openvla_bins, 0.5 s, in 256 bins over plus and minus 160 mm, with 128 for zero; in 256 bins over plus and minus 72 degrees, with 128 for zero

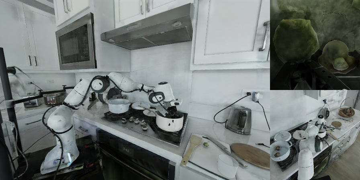R 328 259 789, 37 90 22, -17 -17 97, 63. Camera 459, -1 -99 -16

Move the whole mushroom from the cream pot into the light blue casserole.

128 128 128 128 128 128 184
